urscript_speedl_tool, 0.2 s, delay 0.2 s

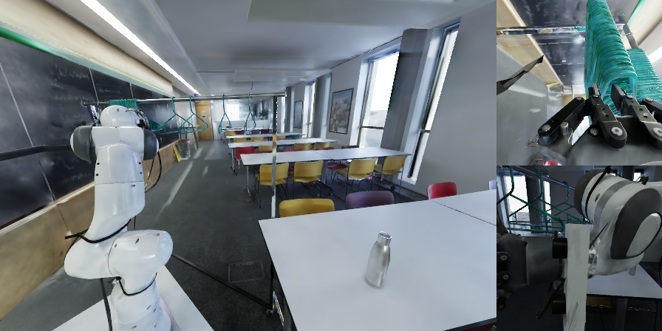R -797 91 1079, -67 -7 74, 9 -100 -1, 24. Camera 732, -1 28 96, 100 3 0

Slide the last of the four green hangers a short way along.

speedl(in_tool([-0.002, 0.002, 0.000, 0.00, 0.00, 0.00]), a=5)
rq_move(185)
